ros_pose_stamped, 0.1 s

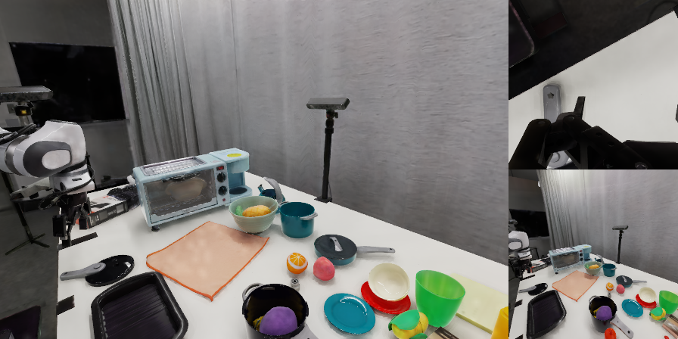R 297 379 72, -16 9 -98, 48 88 0, 87. Camera 370 -485 452, 54 79 -29, 81 -58 -7
pose: {position: {x: 0.2970, y: 0.3794, z: 0.0719}, orientation: {x: -0.245, y: -0.965, z: -0.023, w: 0.087}}
gripper: {position: 0.0873}

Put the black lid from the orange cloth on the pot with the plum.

pose: {position: {x: 0.2969, y: 0.3797, z: 0.0720}, orientation: {x: -0.246, y: -0.965, z: -0.023, w: 0.086}}
gripper: {position: 0.0848}
